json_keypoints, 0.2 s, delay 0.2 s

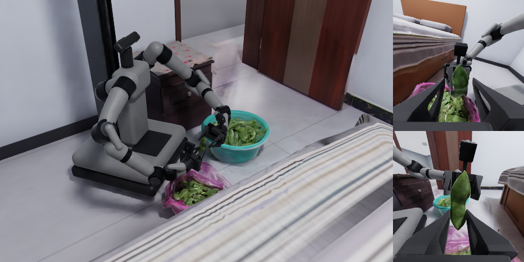R 411 -159 345, 28 96 8, 96 -27 -7, 32. L 426 -143 385, -33 -94 -2, -92 32 21, 56. Camera 827 -1398 1346, -27 78 -56, 94 33 0
{"right": {"points": [378.2, -273.9, 335.2, 386.5, -151.9, 346.6, 436.4, -166.0, 343.1]}, "left": {"points": [465.3, -30.3, 388.1, 390.2, -131.3, 393.1, 460.9, -155.7, 377.3]}}

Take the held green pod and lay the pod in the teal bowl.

{"right": {"points": [378.3, -273.7, 335.4, 388.2, -152.2, 346.7, 434.9, -165.4, 343.4]}, "left": {"points": [458.9, -42.9, 386.4, 385.6, -144.5, 390.3, 452.4, -167.5, 375.1]}}
